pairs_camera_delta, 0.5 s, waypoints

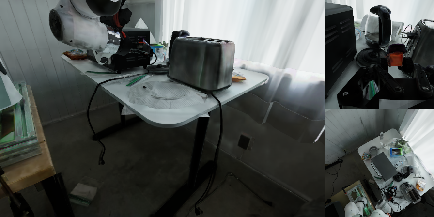R -75 -245 678, 57 -11 81, 81 21 -54, 53. Camera 243, 3 -88 -48

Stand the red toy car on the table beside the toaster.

position x=+1 y=+90 z=+45 rotation rx=+2.4 ry=+0.0 rz=+6.0 grip=+23
